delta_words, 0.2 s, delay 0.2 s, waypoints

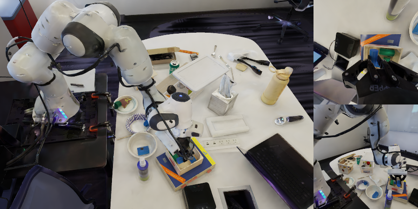R 123 961 465, 9 96 -26, -49 27 83, 29. Camera 1087, 0 78 63, 100 0 0

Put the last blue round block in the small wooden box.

R right 6 down 37 near 5 tipaway 0 close 28
